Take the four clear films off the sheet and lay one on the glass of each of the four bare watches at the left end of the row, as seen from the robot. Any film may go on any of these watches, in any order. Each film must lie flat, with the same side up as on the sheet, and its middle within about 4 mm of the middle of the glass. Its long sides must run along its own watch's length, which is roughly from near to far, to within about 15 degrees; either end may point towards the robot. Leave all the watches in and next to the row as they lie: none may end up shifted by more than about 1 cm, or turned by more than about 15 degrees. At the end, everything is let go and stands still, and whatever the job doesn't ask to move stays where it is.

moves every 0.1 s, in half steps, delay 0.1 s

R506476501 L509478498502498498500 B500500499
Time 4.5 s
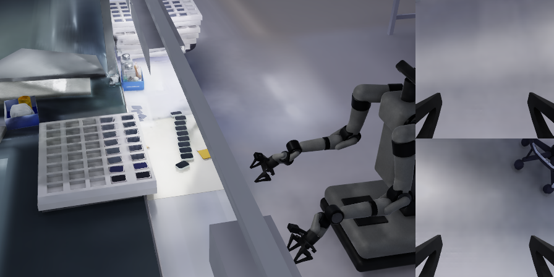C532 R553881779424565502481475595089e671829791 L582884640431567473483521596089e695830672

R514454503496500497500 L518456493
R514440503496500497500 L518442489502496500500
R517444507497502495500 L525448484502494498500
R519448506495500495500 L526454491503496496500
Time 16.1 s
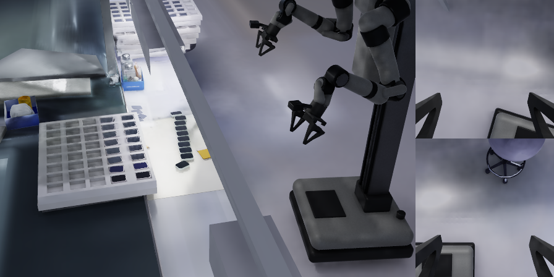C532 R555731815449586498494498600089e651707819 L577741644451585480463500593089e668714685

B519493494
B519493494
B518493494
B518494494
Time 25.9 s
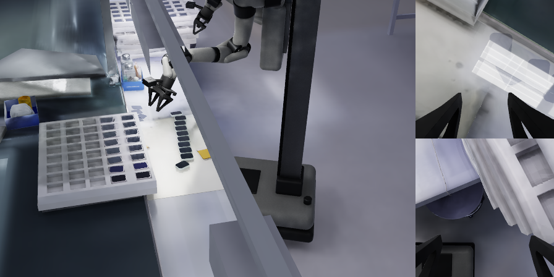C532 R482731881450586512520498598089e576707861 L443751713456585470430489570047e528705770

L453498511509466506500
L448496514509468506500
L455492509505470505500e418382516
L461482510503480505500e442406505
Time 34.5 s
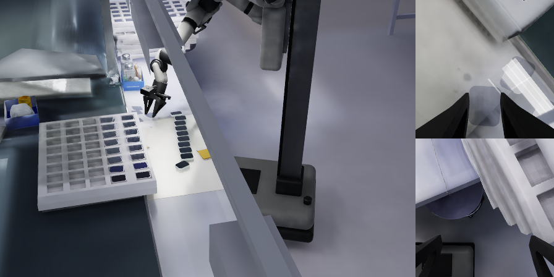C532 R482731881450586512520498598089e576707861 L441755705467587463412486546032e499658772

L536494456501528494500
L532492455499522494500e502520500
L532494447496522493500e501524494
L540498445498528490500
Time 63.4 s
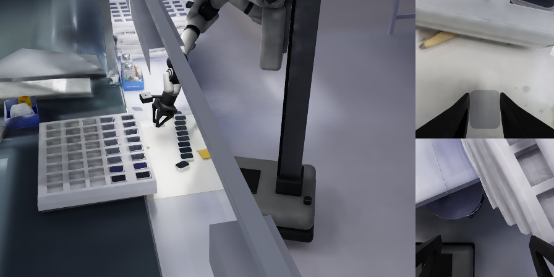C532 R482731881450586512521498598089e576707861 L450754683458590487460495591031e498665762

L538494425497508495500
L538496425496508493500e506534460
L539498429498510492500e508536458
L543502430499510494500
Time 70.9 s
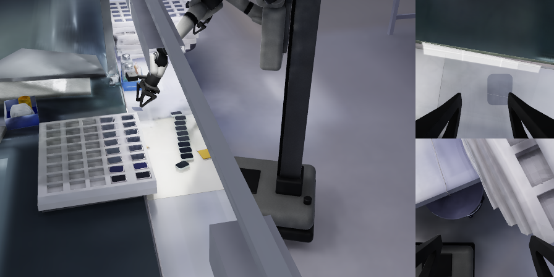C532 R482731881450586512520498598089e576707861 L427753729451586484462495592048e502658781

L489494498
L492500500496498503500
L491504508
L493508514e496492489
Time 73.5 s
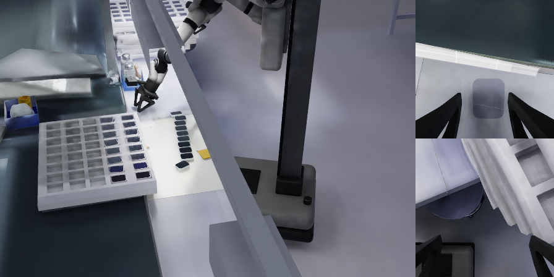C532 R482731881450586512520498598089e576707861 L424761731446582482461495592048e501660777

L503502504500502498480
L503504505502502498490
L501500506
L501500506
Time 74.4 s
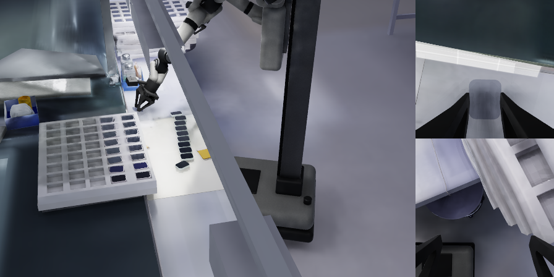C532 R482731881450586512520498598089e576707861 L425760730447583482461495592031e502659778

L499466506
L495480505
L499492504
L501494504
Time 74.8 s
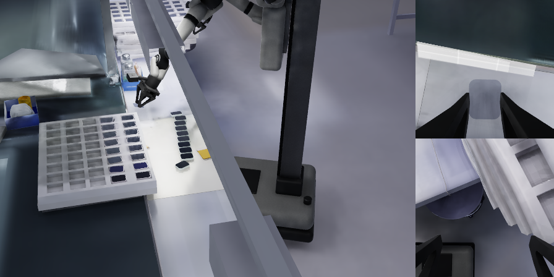C532 R482731881450586512520498598089e576707861 L425756731446582482462495592031e502657780

L500494502
L500494502
L500494500
L498494500
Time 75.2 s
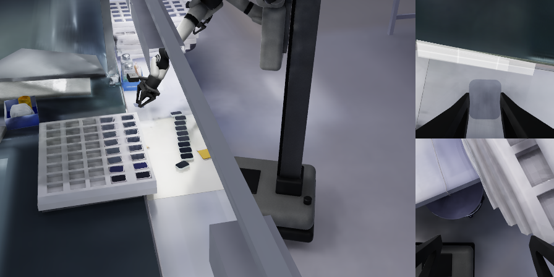C532 R482731881450586512520498598089e576707861 L425756731446582482462495592031e502657780

L498496500
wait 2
L515496481500498498500
L529494462502496498500
L537494442501492496500
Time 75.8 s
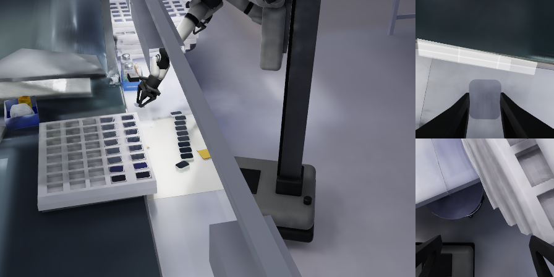C532 R482731881450586512520498598089e576707861 L427756729447583482461495592031e502657780

L534494434501492496500
L531492429501494496500
L523492442499494496500
L523494442499494496500
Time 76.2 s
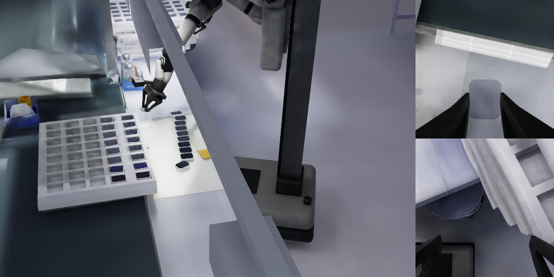C532 R482731881450586512520498598089e576707861 L434755718450585481457495590031e502657779

L526494438502494498500
L530496427501494496500
L524494438499494496500
L523494440499494496500e495518483
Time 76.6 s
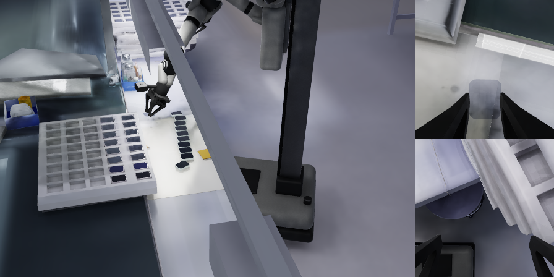C532 R482731881450586512520498598089e576707861 L439755708453586481455495589031e500658775

L526496438501494496500e496522478
L532498426501492496500
L528502444501492496500
L525498440499494496500
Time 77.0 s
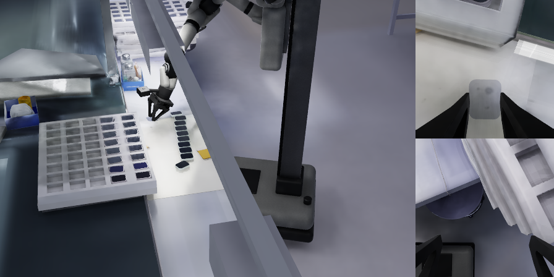C532 R482731881450586512520498598089e576707861 L443754697456588480451495587031e499660770

L526494434501496496500
L530496423501494496500
L524494438499494496500
L522496445499496496500
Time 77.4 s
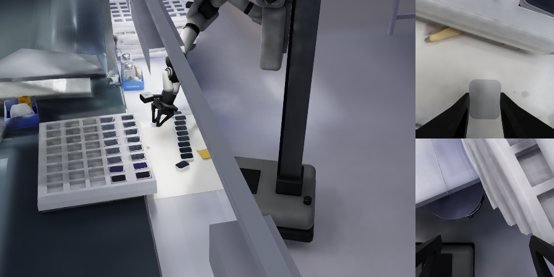C532 R482731881450586512520498598089e576707861 L448753685460589479447496585031e497663764

L523498440501496496500e499522464
L530496425501494494500e499526453
L528498437499494496500
L527498442499494496500
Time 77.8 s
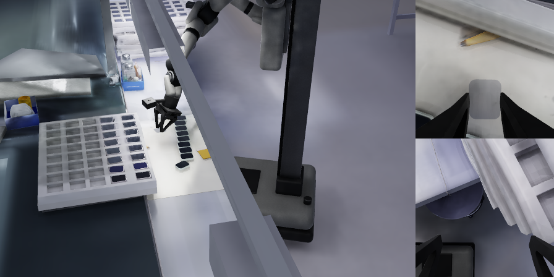C532 R482731881450586512520498598089e576707861 L453753674464591479445497583031e497666757

L525500442501496496500
L528496427501494496500
L526492438499494496500
L527492440499494496500
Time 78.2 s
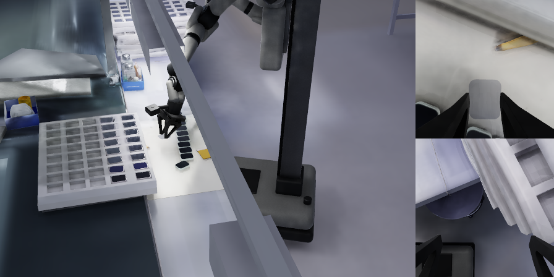C532 R482731881450586512520498598089e576707861 L458753663467592479442497581031e497668748

L525498440501496496500
L532498426501494496500
L530494437497494496500
L529492441498494498500
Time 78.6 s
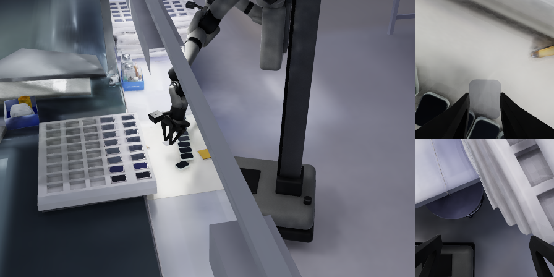C532 R482731881450586512520498598089e576707861 L463753652471593479439499579031e498669738

L529498441501496496500
L537500429503494495500
L532492436499494496500e518510449
L532494445497494496500e518510456
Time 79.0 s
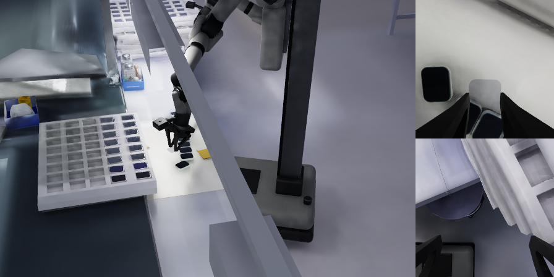C532 R482731881450586512520498598089e576707861 L468753642474594480437499577031e501670728

L528506458500496498500
L531508459501496496500
L529500460499496496500
L520500467
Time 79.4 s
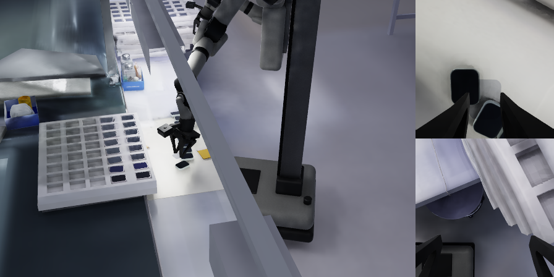C532 R482731881450586512520498598089e576707861 L472755635476595480435499576031e504671720

L516508476497498496500
L517514482
L513508485500498498500
L511504484
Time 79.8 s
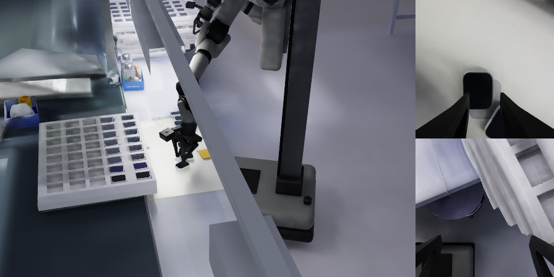C532 R482731881450586512520498598089e576707861 L475757632477595480434499575031e507670715

L508504488
L507506493
L505508493
L505506493
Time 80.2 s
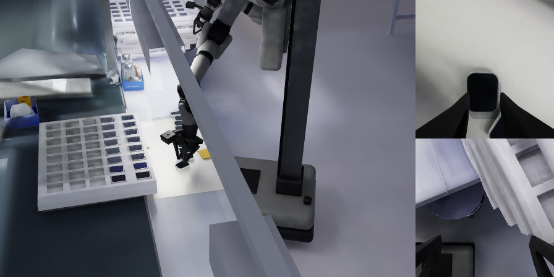C532 R482731881450586512520498598089e576707861 L475759632477595481433499575031e508670713

L506502491
L506500491
L505500493
L504498491
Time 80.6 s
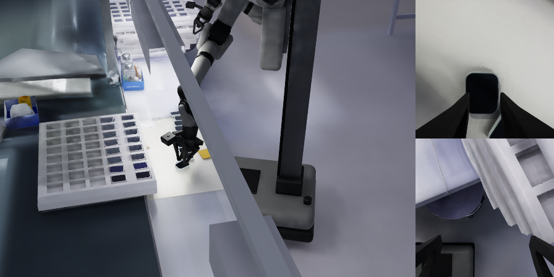C532 R482731881450586512520498598089e576707861 L475760632478596481433499574031e508670712

L502496491
L504496491
L504496491
L503496493
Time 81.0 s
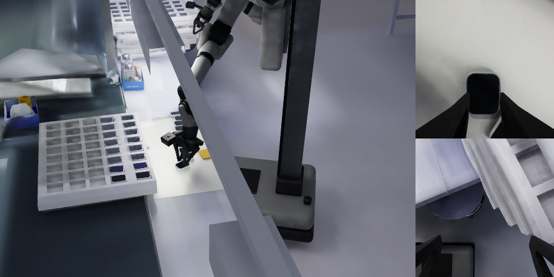C532 R482731881450586512520498598089e576707861 L476760631478596480433500574031e508670712

L502496498
hold
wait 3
L496500501
L494502499
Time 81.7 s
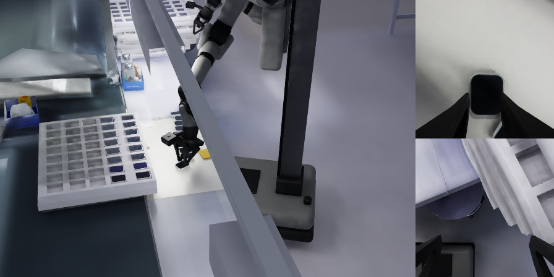C532 R482731881450586512520498598089e576707861 L476760631478595480433500574031e509670712

L496502499
L503496493
L505494493
L503494495
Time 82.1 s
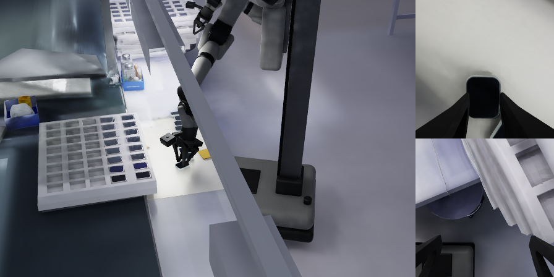C532 R482731881450586512520498598089e576707861 L475761631478595480433500574031e509669711

L502496498
hold
L500498500498500500505
L502496498498500500505
hold
L499502506
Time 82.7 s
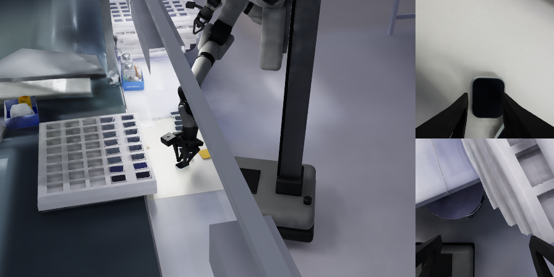C532 R482731881450586512520498598089e576707861 L475760630478595479433501574035e509670711

hold
L499500504
L498490500
L500480498
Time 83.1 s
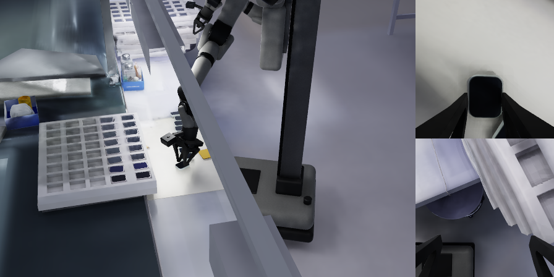C532 R482731881450586512520498598089e576707861 L476761631478595479433501574035e508670712

L501472504500508502528
L498466511501516504528
L510466529499524504515
L518466547499532506500
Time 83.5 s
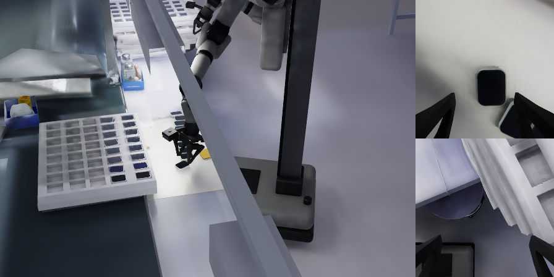C532 R482731881450586512520498598089e576707861 L477754630476595480439501579061e506672718

L523478557501532504500
L518490551501528504500
L518492541501522504500
L519498525502510500500
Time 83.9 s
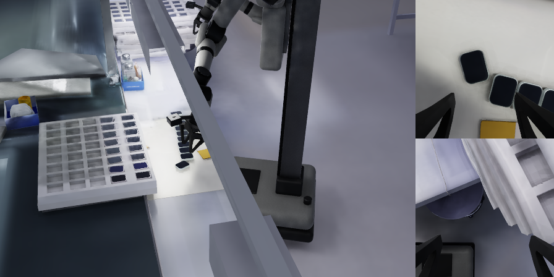C532 R482731881450586512520498598089e576707861 L481748638467593484457500590061e503678733

L516498517500508500500
L512494518498512500500e507516523
L516498519500510500500e506516521
L514502518502508500500
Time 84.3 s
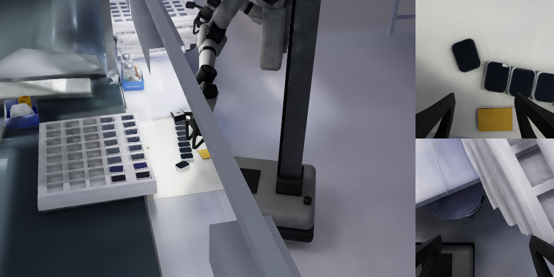C532 R482731881450586512520498598089e576707861 L484747642466593486464501593061e504680738

L505498513500508502500
L508496511500506502500
L511498514500506502500
L511498514500506502500
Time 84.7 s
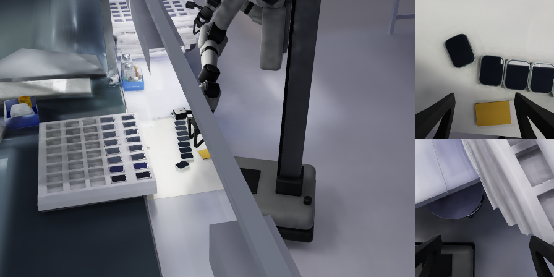C532 R482731881450586512520498598089e576707861 L485747644465593488469501595061e504682740

L506500509
L501500504
hold
hold
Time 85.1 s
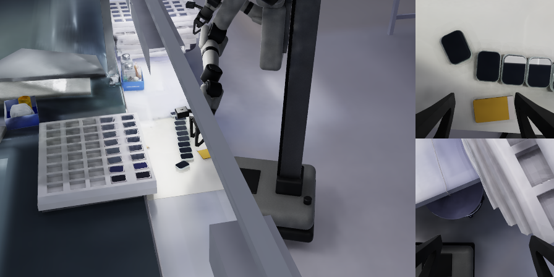C532 R482731881450586512520498598089e576707861 L486747645464593489471500596061e505682741

hold
hold
hold
hold
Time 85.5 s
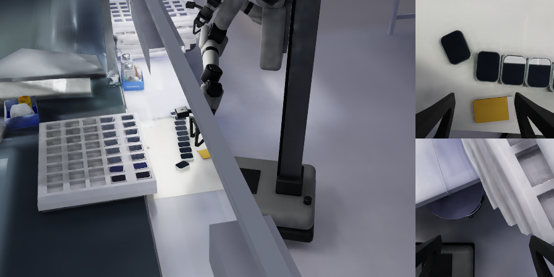C532 R482731881450586512520498598089e576707861 L486747645464593489471500596061e505682741

hold
hold
hold
hold
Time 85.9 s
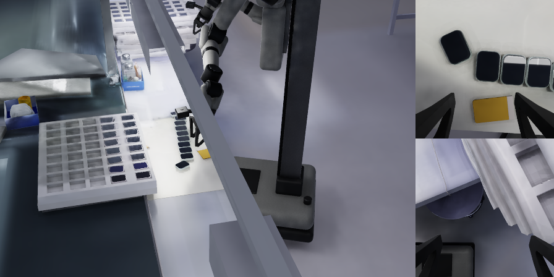C532 R482731881450586512520498598089e576707861 L486747646464593489471500596061e505682741

hold
hold
hold
hold
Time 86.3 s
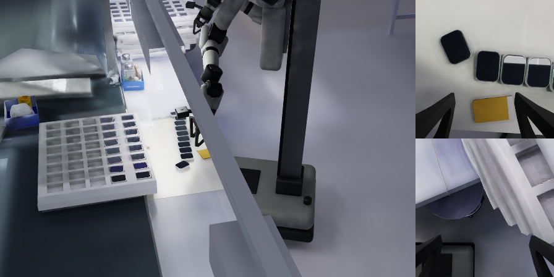C532 R482731881450586512520498598089e576707861 L486747646464593489471500596061e505682741

done
